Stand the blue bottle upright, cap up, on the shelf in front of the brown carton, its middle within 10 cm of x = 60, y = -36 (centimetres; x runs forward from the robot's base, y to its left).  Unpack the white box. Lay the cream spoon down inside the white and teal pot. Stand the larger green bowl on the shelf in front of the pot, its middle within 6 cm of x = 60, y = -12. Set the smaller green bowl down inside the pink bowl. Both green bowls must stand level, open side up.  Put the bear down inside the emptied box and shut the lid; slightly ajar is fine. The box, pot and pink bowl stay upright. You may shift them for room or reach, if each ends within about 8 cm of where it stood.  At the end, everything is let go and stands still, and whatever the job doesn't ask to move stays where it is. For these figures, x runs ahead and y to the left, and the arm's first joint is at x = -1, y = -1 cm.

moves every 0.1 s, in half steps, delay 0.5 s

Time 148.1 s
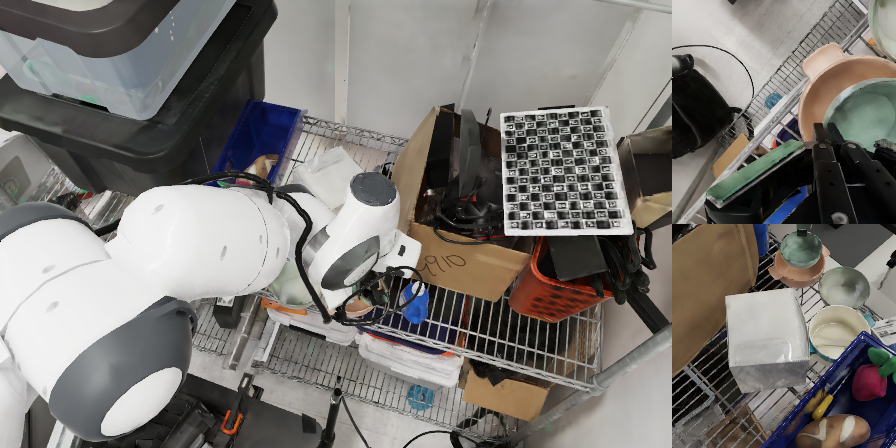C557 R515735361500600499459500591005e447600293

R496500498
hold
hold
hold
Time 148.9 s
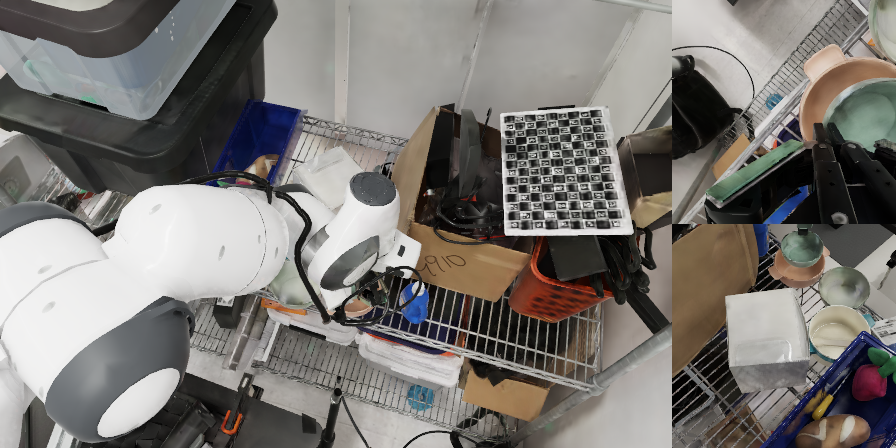C557 R515734360499600499459500591005e447600293

R502560505
R506570510
R510570512
R511564514
R514558516
R515554519
R517548520
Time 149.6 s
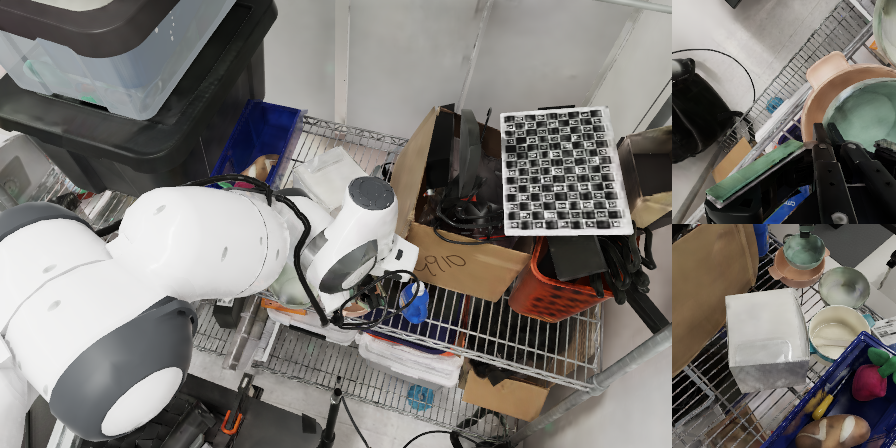C557 R513739359499600498459501591005e448601294

R517544520
R515534519
R515528519
R514524516
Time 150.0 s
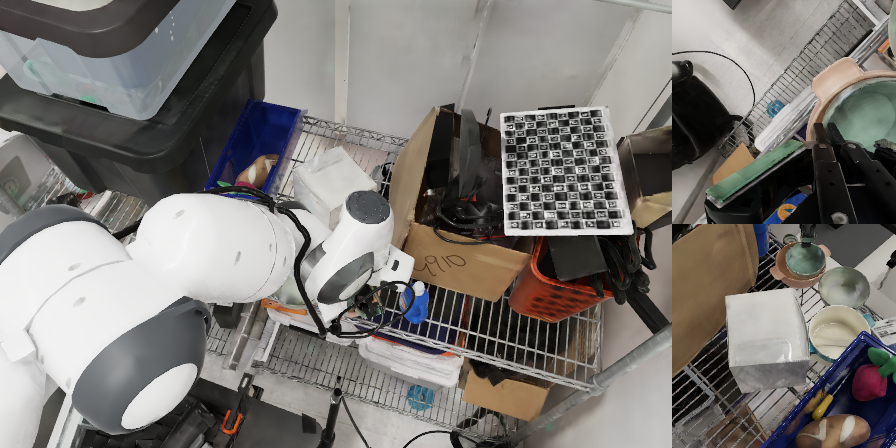C557 R513746359499600498459501591005e449605296

R512522515
R512522515
R512522515
R511520513
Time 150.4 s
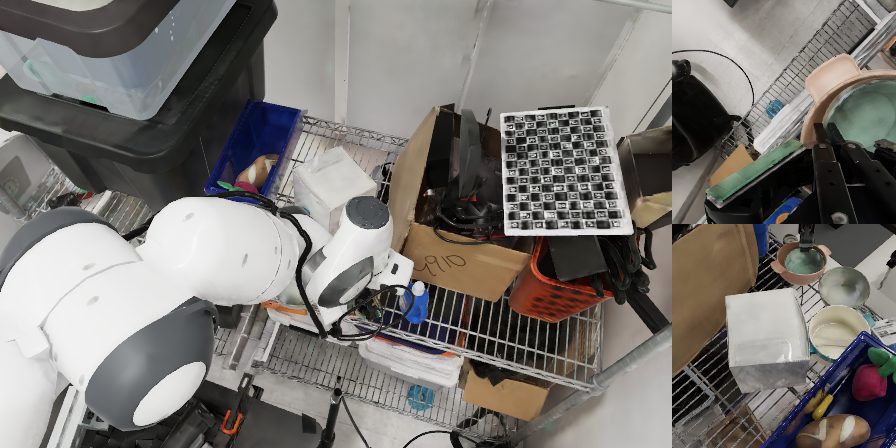C557 R513748359499600499459501591005e450607297

R509516509
R504510505
R502506501
R500504500
